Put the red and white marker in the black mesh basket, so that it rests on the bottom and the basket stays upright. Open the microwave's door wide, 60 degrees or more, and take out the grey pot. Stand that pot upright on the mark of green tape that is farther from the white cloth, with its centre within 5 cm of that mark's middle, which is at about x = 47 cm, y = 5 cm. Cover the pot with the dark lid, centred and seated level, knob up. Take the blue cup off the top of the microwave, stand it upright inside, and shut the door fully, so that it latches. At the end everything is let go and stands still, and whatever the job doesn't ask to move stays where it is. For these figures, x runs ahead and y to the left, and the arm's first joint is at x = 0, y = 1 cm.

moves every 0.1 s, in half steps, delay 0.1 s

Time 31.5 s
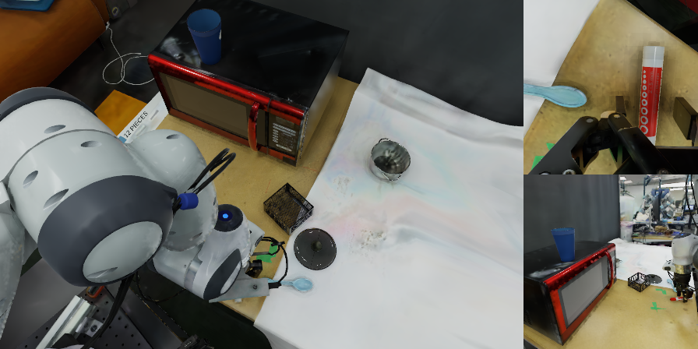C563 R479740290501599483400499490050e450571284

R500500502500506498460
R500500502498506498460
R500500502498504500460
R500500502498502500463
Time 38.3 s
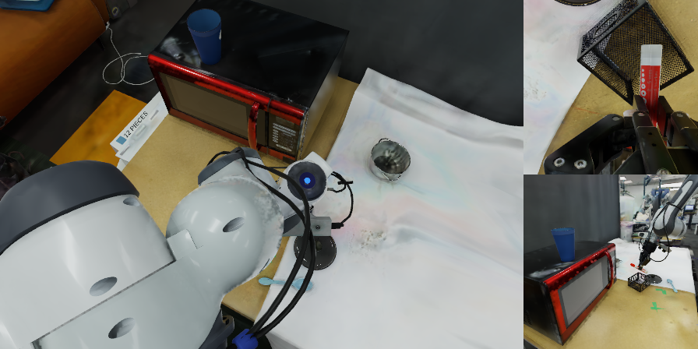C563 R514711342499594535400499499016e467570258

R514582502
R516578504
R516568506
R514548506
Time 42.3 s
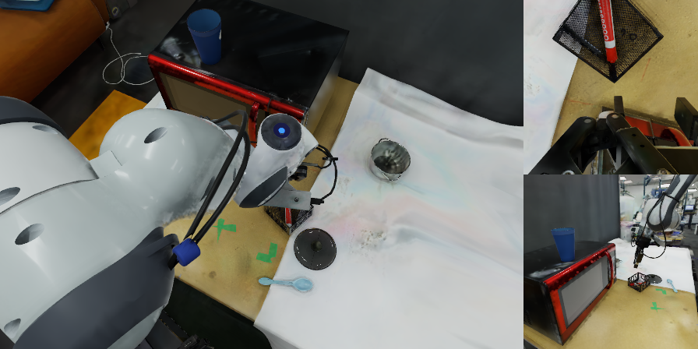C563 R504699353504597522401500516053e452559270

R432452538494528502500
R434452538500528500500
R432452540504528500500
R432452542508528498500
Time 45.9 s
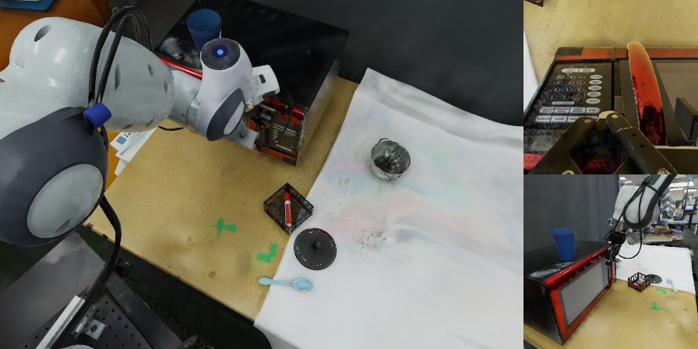C563 R490688386513595527410500545050e435560287

R502504502500500500460
R502504504500500500461
R502502502500500500471
R500502504500500500478
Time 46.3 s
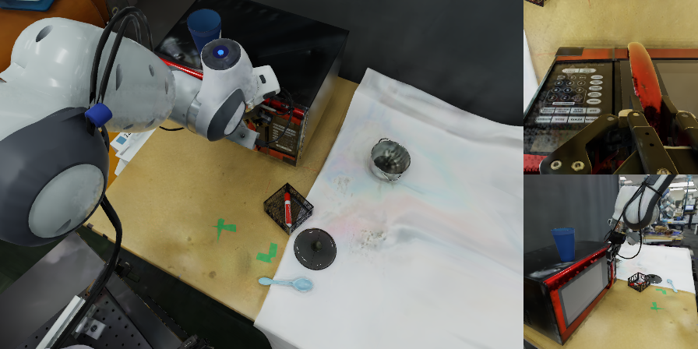C563 R490688386513595527410500545023e435560287

R500502504500500500478
R500502504500500500478
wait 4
R494502492500504500490
R486500482502508500490
R478496472502512500490
R470494460502516500490
R462492450502520502490
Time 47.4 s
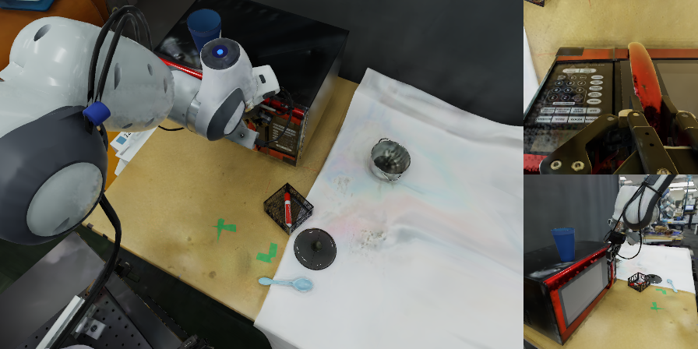C563 R490688386515595527411501546023e434560288

R454492440500522502490
R448496430498524504490
R440498422496524506490
R431502412496524508490
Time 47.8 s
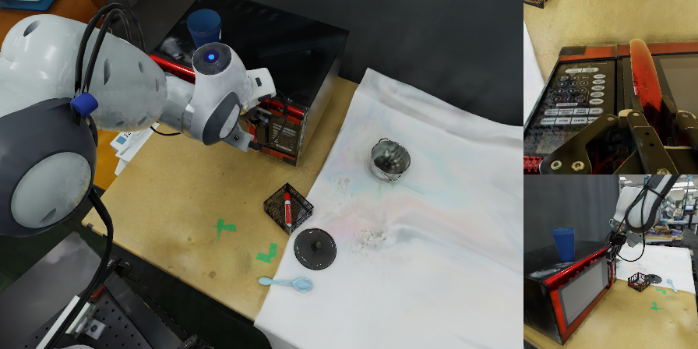C563 R490688386519594529414501552023e432559289

R423506402494524510490
R403508383492530512490
R403506385490526512490
R393504381492528512490
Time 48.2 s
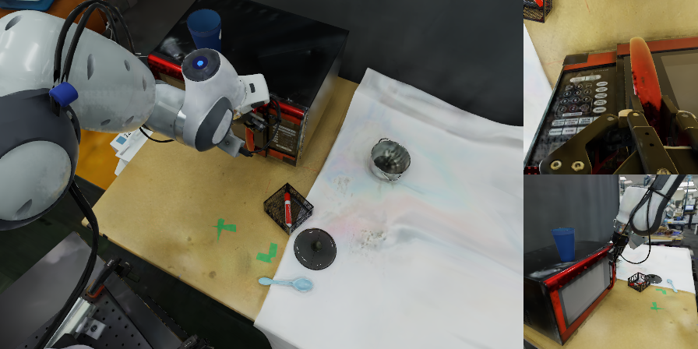C563 R487688382522593528419501559023e428557289

R413500409494522508490
R409498415498526506490
R403496417500530504490
R395496415502534504490
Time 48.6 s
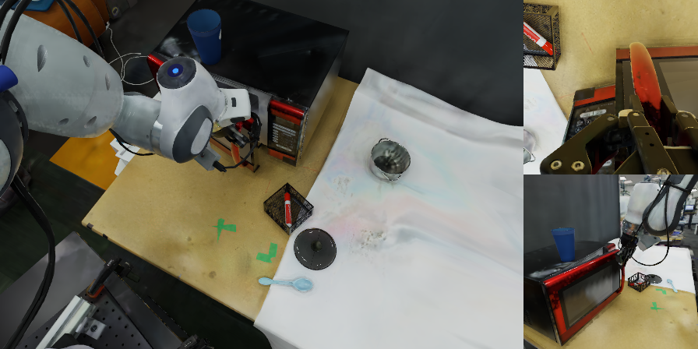C563 R477689370522595522428501569023e419551286

R408494429504528504490
R404492433504528504490
R400490437504528504490
R392490435506532504490
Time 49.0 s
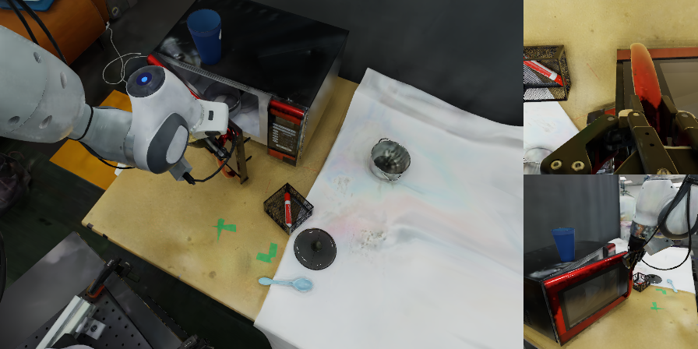C563 R467689362525595517439502579023e409547284

R406488447506524504490
R404488451506524502490
R400488455506526502490
R390490455506528502490
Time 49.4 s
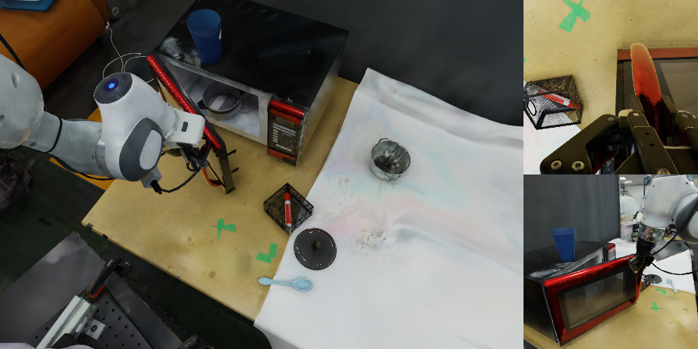C563 R457689356527595514449502586023e400545282

R408492465506522504490
R404492469506524506490
R400492471506526506490
R386490469506530506490
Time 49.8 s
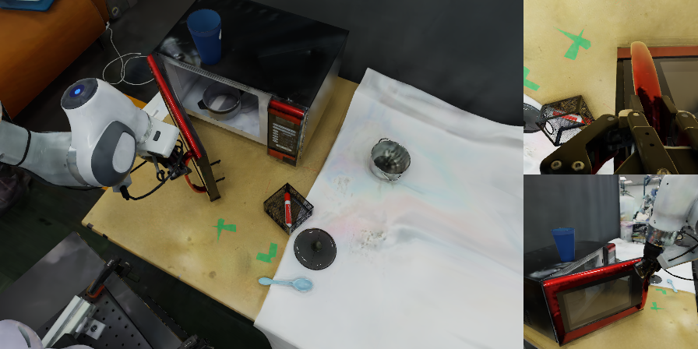C563 R446690351530595511461501592023e390544280

R404490477506524506490
R402494483506524506490
R404496487504526506490
R396500489504530506490
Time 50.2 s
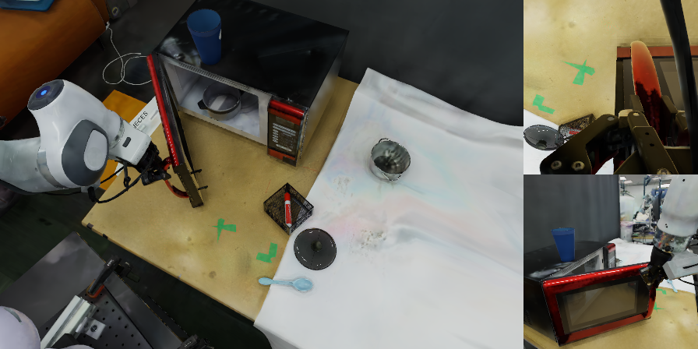C563 R433690348532595507476501597023e381543275

R412498493504524506490
R408498497506524504490
R406496501504526504490
R398496503504530504490
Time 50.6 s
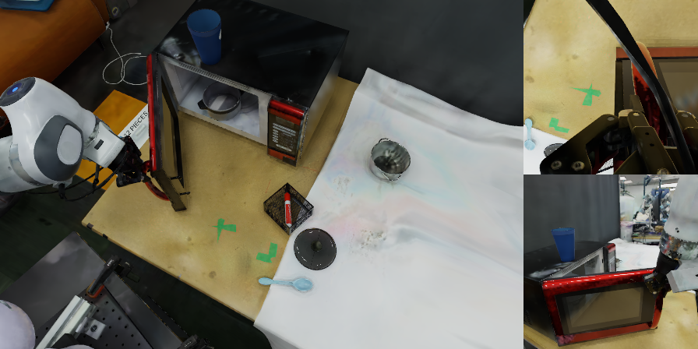C563 R420690347531595504489500599023e375543272

R422498504504524502490
R426500510504526502490
R426504512504528502490
R422506516502532502490
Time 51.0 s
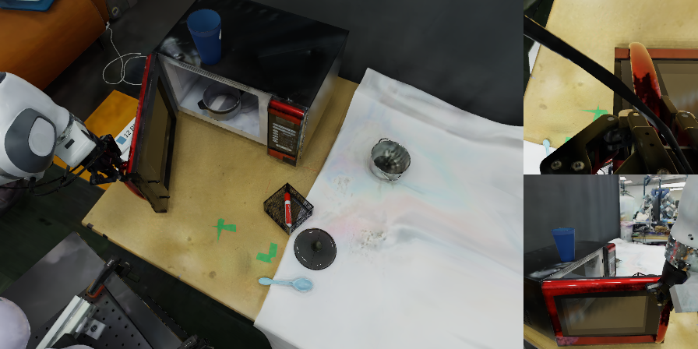C563 R407690348531595500502499600023e369544269

R436510514502528502490
R446512516502526500490
R458512516502522500490
R464510516502520498490
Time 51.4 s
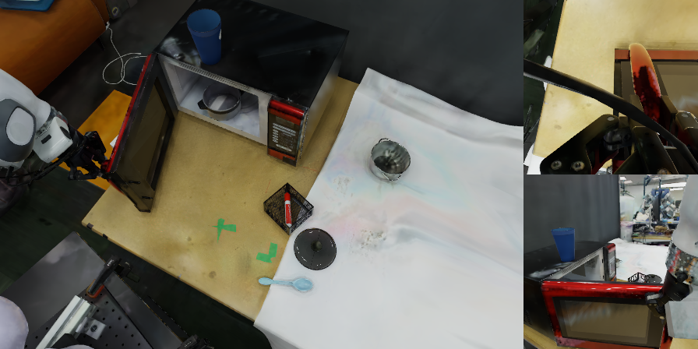C563 R397690349530595497513499599023e366546269

R470508514502518498490
R476506512502516498490
R484506510502514498490
R488506510502512498490
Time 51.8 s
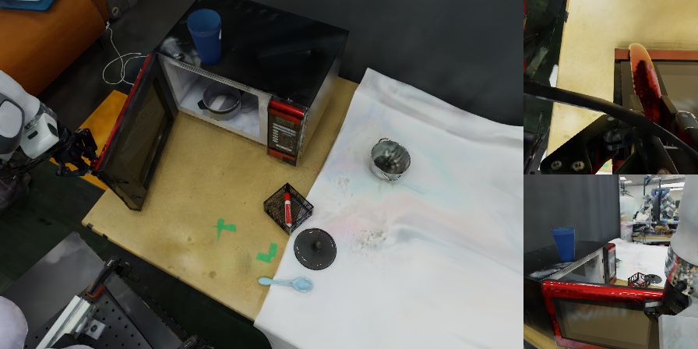C563 R390691352529595495521499598023e363548269

R490506508502512498490
R490506508502512498490
R492506508502510498490
R498508506502510498490
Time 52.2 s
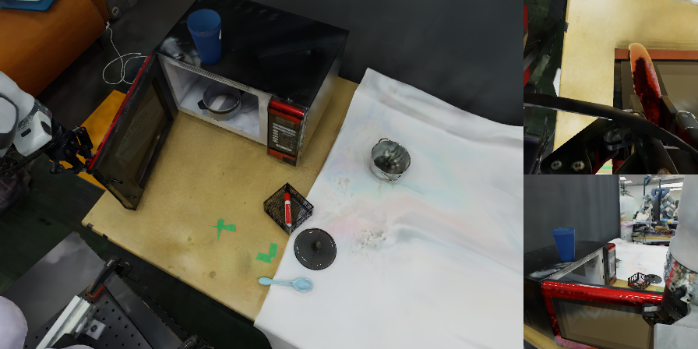C563 R387691353529595494524499597023e362549270

R504508504502508498490
R508508502502506500490
R510508500
R510506500
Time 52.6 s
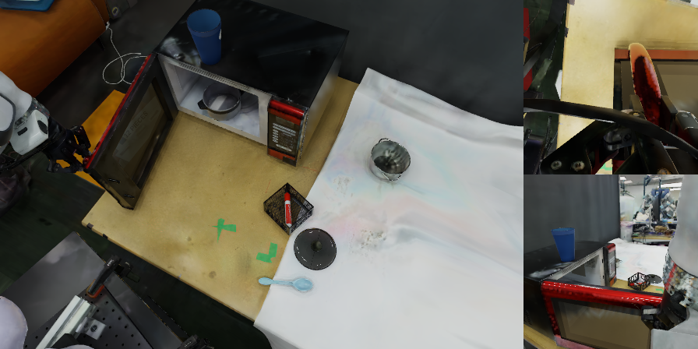C563 R386691353529595494526498597023e361549270

R500500500500500500490
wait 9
R504500498500500500522
R504500498500500500522
R504500498500500500522
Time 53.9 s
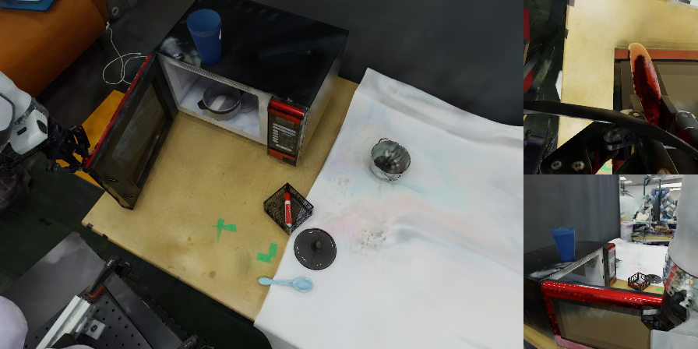C563 R386691353529595494526498597027e361549270

R504500496500500500513
R502502492
R500502492
R500502492
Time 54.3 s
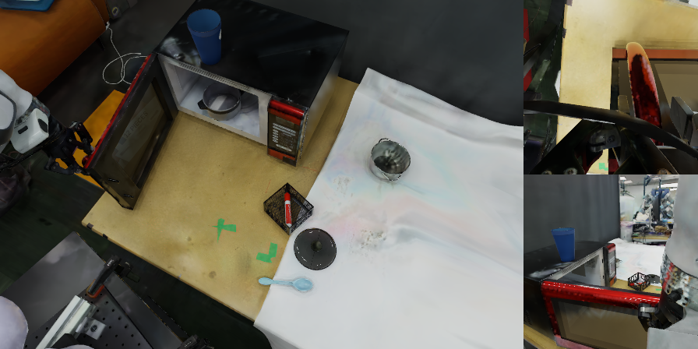C563 R386690354529595494526498597045e361549270

R500500494
R502500494
R500500494
R500500496
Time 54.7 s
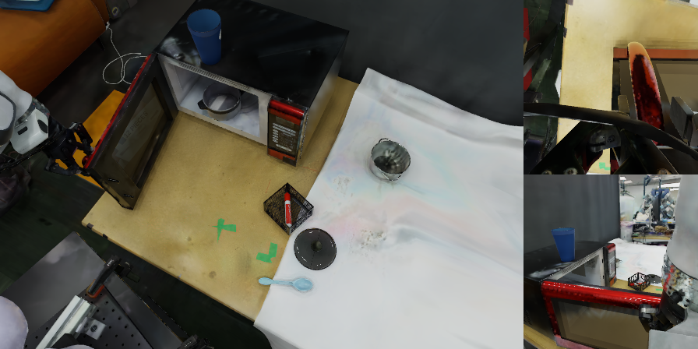C563 R386691353530595494526498597045e361549270

hold
hold
R498496498
R482450502500500506500
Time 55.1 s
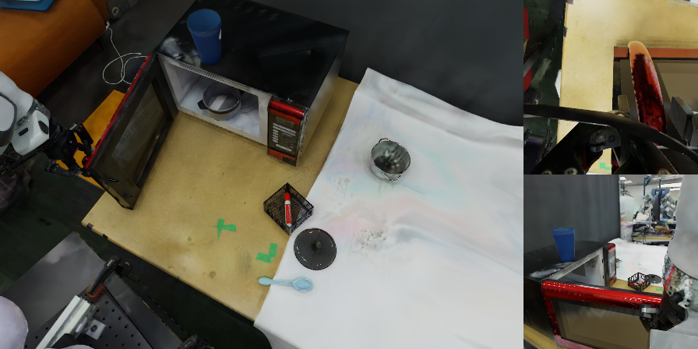C563 R387691353530595494526498597045e362549270

R468404504500500510500
R476368522498494514500
R490348534496488516500
R528360556494480514500
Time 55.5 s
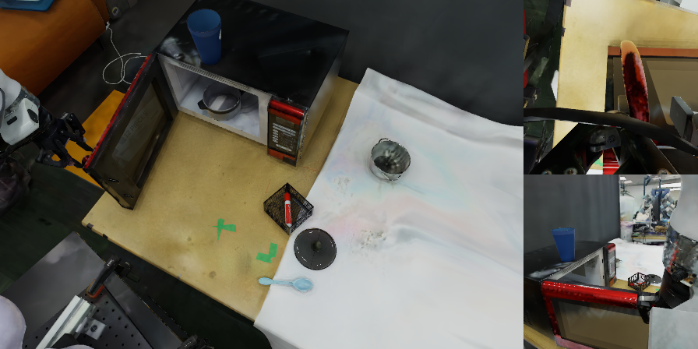C563 R384681357528596497524497597045e366545267

R562380570494472510500
R584418559494468502500
R594448543494466496500
R594470529494464490500
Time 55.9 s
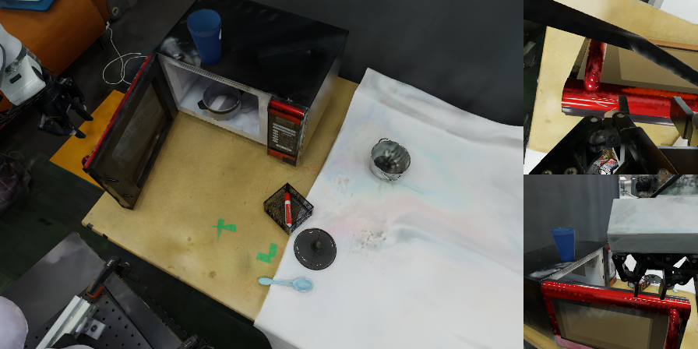C563 R393664367524597500512497599045e377539264

R564484518496472492500
R564492514498472490500
R570498510500468488500
R586504503502466486500
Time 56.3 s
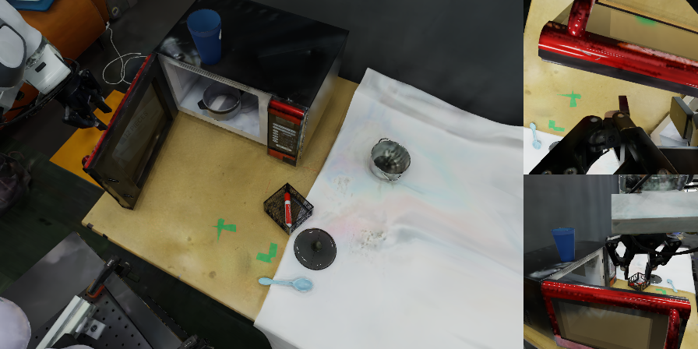C563 R405662370529596503499497600045e380538265

R568506500500472490500
R572506496500472490500
R574504500500470490500
R586504499502466488500
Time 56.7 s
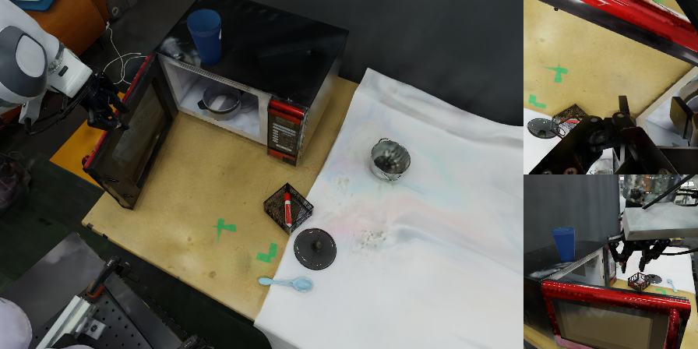C563 R418663370535593509483496599045e382538266

R568504498500474492500
R572504498500472490500
R576504500500470488500
R590504501502466486500
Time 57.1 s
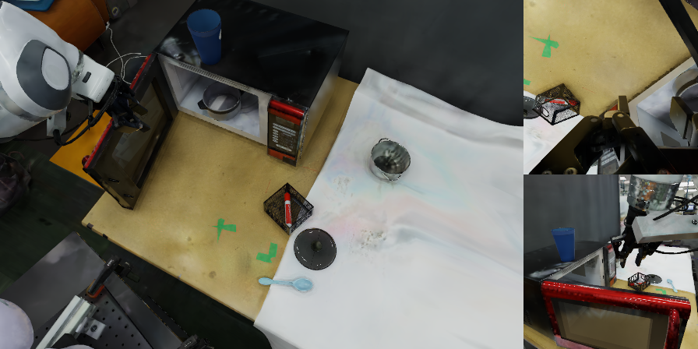C563 R429664370539591516470496595045e385538267

R572502500500474488500
R578508506500474488500
R582512513500472484500
R596516517502468482500
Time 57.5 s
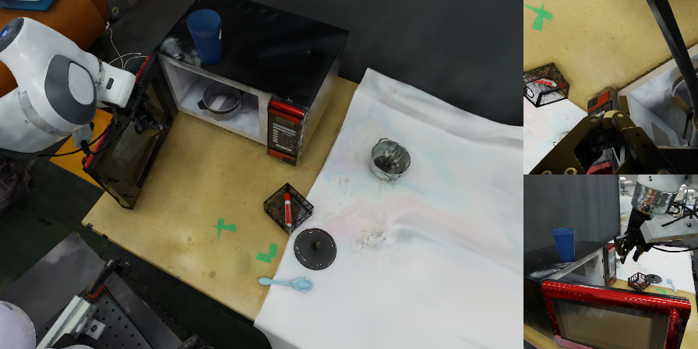C563 R439665370539589523458495591045e387538269

R582516513500474482500
R576530526498476482500
R570540542498478482500
R574550556500478482500
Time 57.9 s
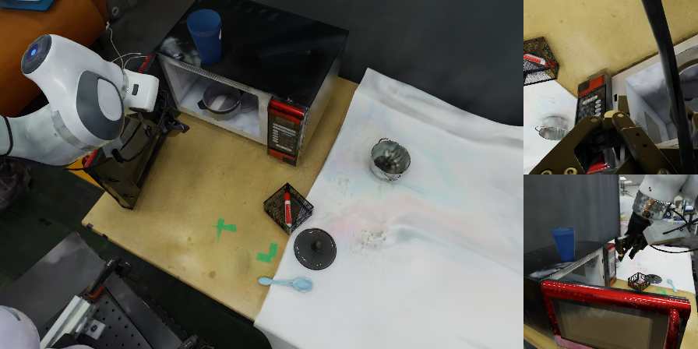C563 R448667371541587529449495586045e388540273

R568542552498482482500
R558550562498486484500
R546558574498490486500
R541566586498492488500
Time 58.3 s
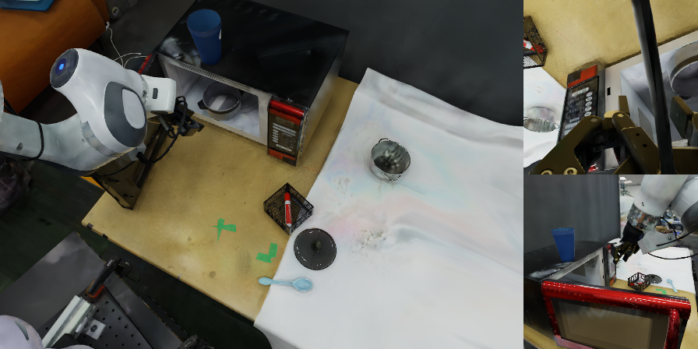C563 R455673377542584533442497582045e389546282

R538558574498494488500
R538562576498494488500
R536566580498494490500
R535574586500496490500
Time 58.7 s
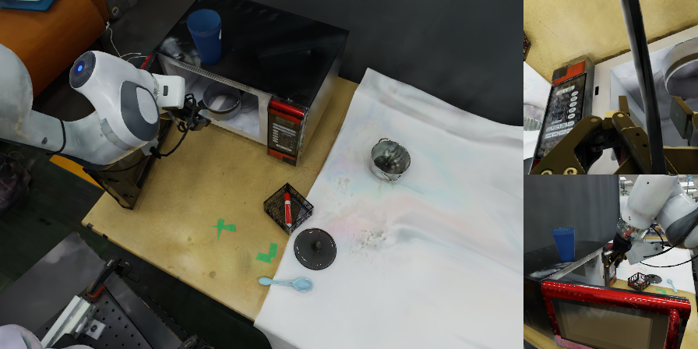C563 R458681387543583535440498580045e390555292

R532564574500496492500
R532568576500496492500
R530572580500496492500
R531574586500496492500
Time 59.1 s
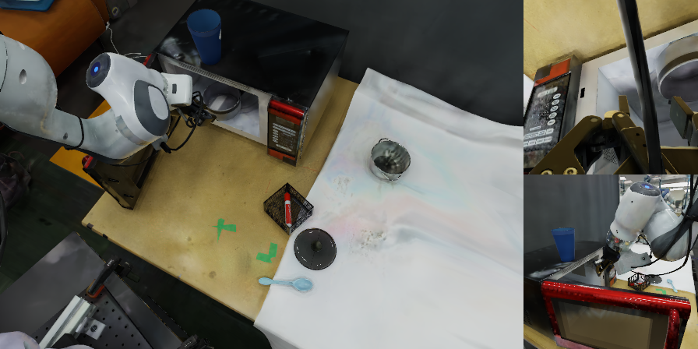C563 R460688396544582536439498579045e392564300

R528568574498496492500
R528566568498496492500
R526562560498498492500
R524556554498498494500
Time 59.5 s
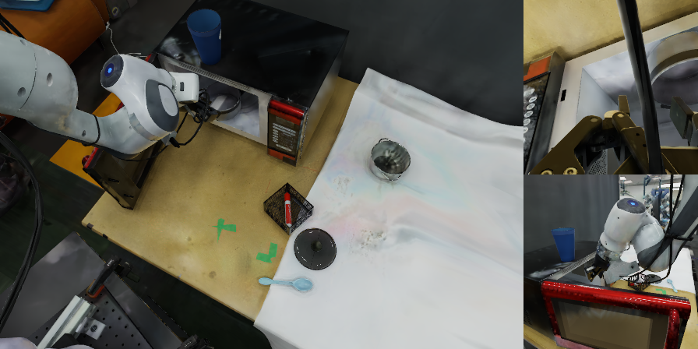C563 R462695405545581538438498578045e394573306

R520550548496498494500
R518546540496498494500
R518542532496500494500
R516538528494500496500
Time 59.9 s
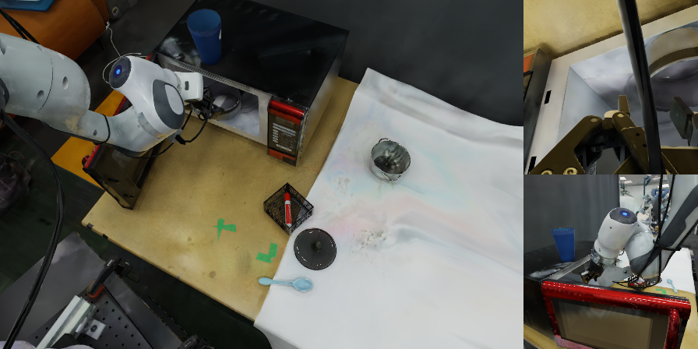C563 R463699409545580539437497578045e395578308

R516538524494500496500
R514536522494500496500
R516536520494500496500
R514534516494500496500
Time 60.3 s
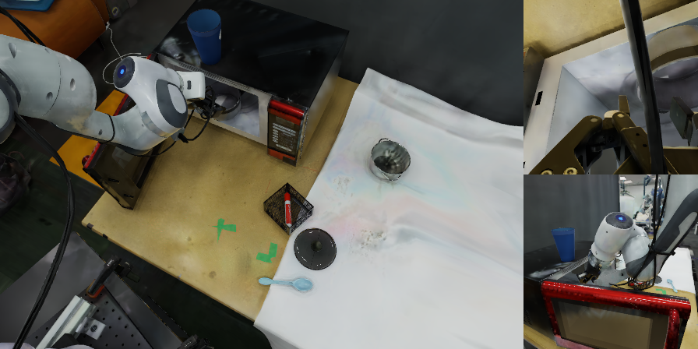C563 R464701412545580540437497577045e397581310

R512530512494502496500
R510526508494502496500
R510524506494502496500
R508524504494500496500
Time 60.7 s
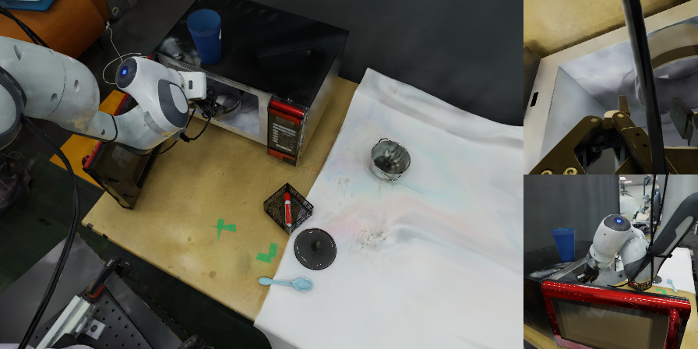C563 R465702414546579540437497577045e397583310

R508524502492500496500
R506520502494500496500
R504514504
R502506504
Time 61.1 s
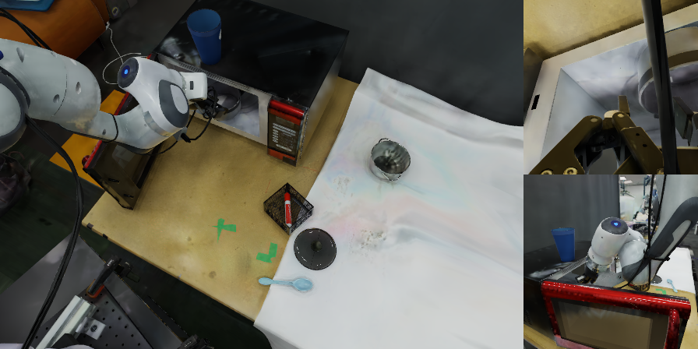C563 R466705414547580538437500578045e397586311

hold
hold
R500496498
R500496496
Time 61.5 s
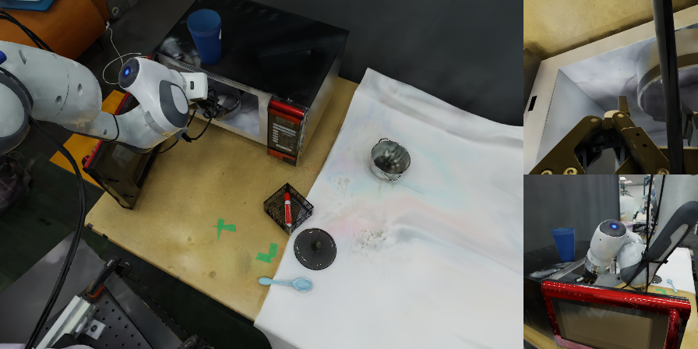C563 R466705415547580538437501578045e397587312

R500496496
R500496496
R500496496
R500496496
R500498496
R500498496
R498500496
R498500496
R498500496
R500498496
R500498496
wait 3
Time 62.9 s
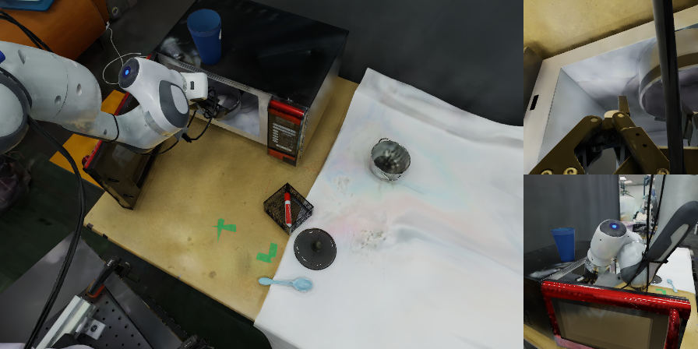C563 R466705414547580538437501578045e397587311

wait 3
R508518508
R518536518
R518536518
R524548526
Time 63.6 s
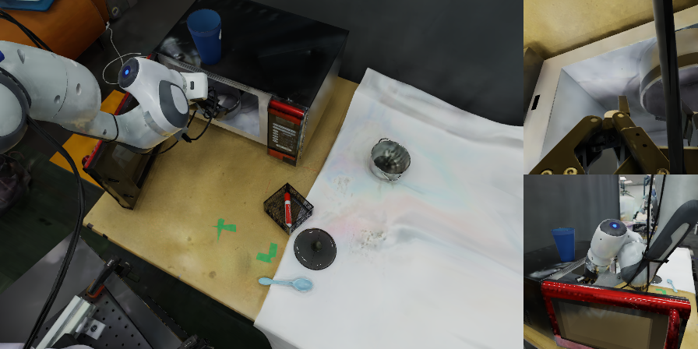C563 R467706414547580537437501578045e397587312

R528554532
R528556536502498502500
R522548534
R520544534
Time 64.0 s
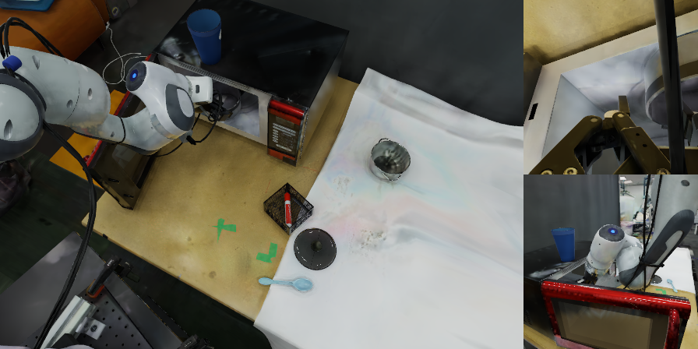C563 R469711415547580537438500578045e400591313

R518538532
R516536532
R516536530
R516536528
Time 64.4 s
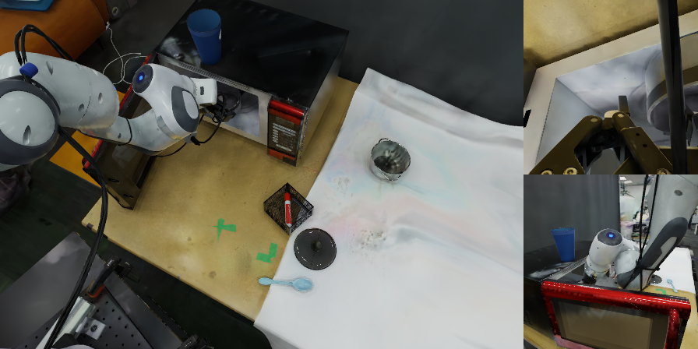C563 R471713417547580537438500578045e402595314

R518538528
R516536526
R514532524
R510528520
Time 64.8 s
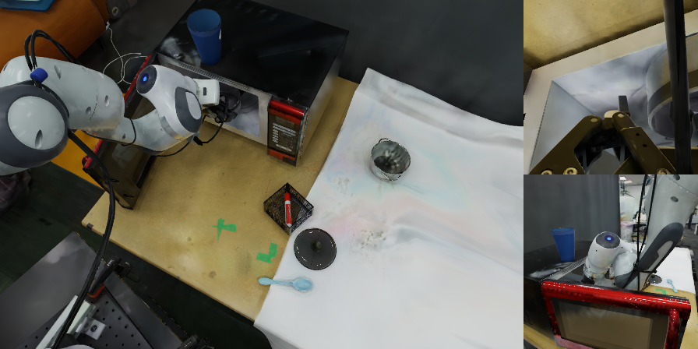C563 R472715418547580537438500578045e403597314

R508524518
R506520516
R506520516
R506520516
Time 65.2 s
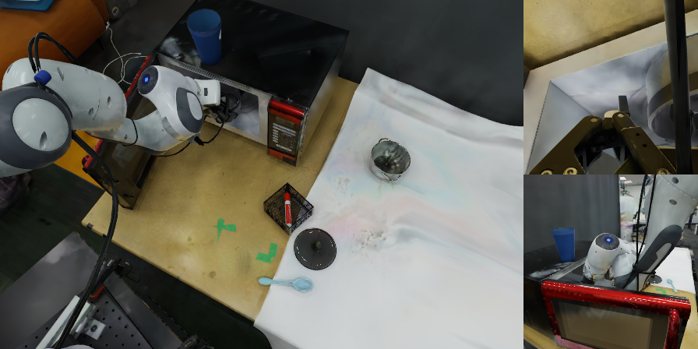C563 R472716418547580537438500578045e404599314

R506518516
R506512514
R502504510
R500498508
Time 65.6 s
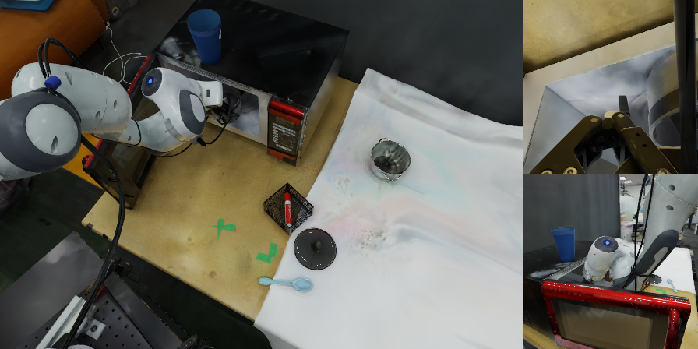C563 R473719420546580538437500578045e406601314

R498496504
R496496500
R498496496
R498498494
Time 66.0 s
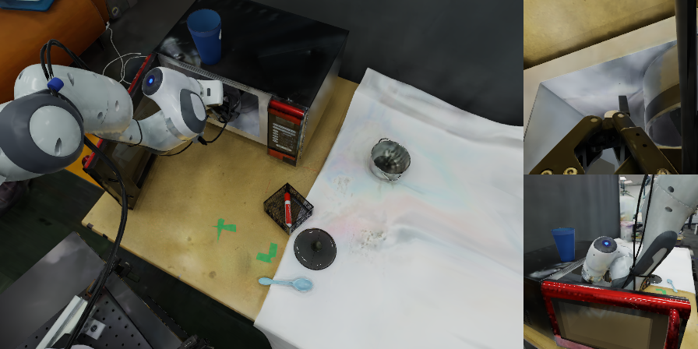C563 R473719421546580538437499577045e406602315

R498498494
R498498494
R498498494
R498498494
R498498494
R498498494
R498498496
R498496496
R498496498
R500494498
R500494498
R500496500
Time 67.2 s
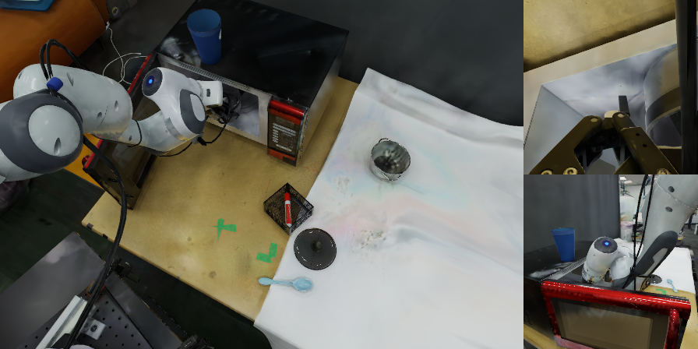C563 R473719420546580538437500578045e406602315

R500498500500500500460
R500500500500500500460
R502500500500500500460
R502500500500500500469
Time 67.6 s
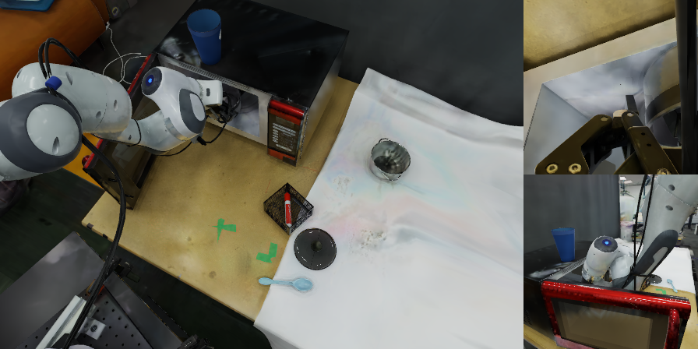C563 R473718420546580538437500578022e406601314

R502500500500500500479
R502500500500500500489
R502500500500500500494
R502500500500500500494
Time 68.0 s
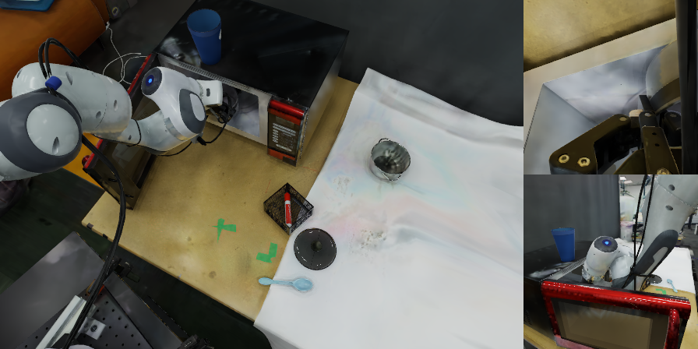C563 R473718420546580538437500578007e406601314

R502500500500500500494
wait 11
R488480478500494500494
R478458454498488500494
R470456430498472502494
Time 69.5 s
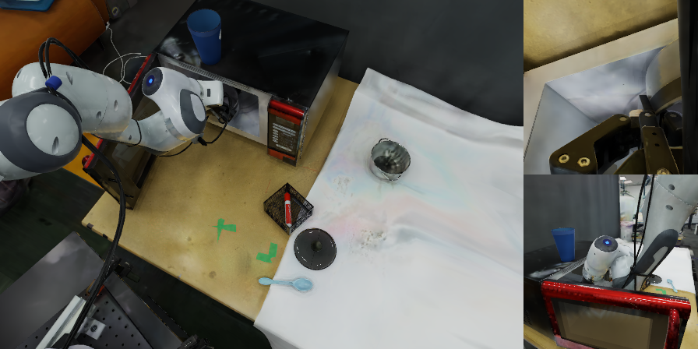C563 R473717419546580538436500577007e406598314

R463458412496460502494
R463468400496450504494
R461478394496446506494
R465484392496446508494
